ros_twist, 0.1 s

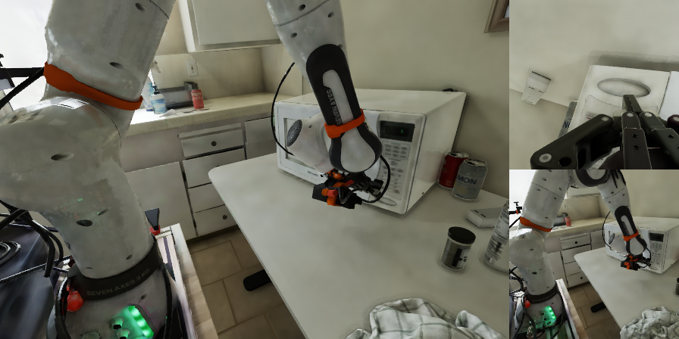R 653 29 77, 73 -15 -66, -4 96 -26, 0. Camera 92 -384 468, 36 84 -42, 90 -43 -9

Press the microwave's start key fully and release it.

twist: {linear: {x: 0.003, y: 0.002, z: -0.003}, angular: {x: 0.00, y: 0.00, z: 0.00}}
gripper: {position: 0.000}
